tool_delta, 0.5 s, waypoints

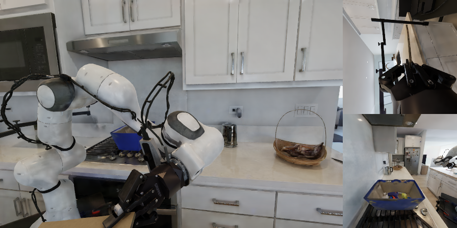R -118 249 269, -73 25 -63, 20 97 15, 5. Camera 519, 0 17 99, 100 3 0

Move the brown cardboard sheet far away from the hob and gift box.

R406588628517502499495
